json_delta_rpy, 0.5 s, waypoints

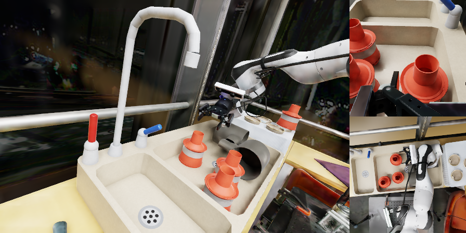R 669 -17 186, -13 87 -48, 99 15 0, 91. Camera 313 576 428, 64 -69 -34, -66 -72 23

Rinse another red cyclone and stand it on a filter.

{"arm": {"position": {"x": -2.2, "y": 16.4, "z": -14.5}, "rotation": {"roll": 0.1, "pitch": 0.0, "yaw": 0.1}, "grip": 0.85}}
